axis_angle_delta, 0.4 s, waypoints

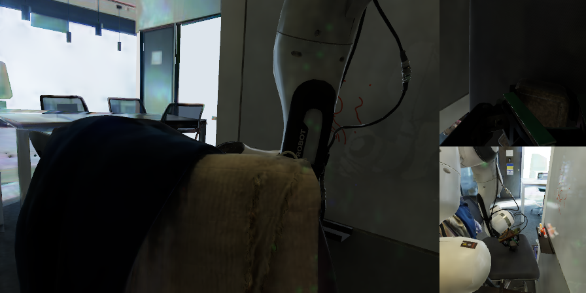R 519 -104 31, 12 -37 -92, -33 86 -39, 52. Camera 103 403 439, 71 -68 -15, -69 -73 5

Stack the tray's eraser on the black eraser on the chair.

position: 0.3 -0.1 -2.2; rotation: -0.44 -0.90 -0.07 1.8; gripper: 1.2
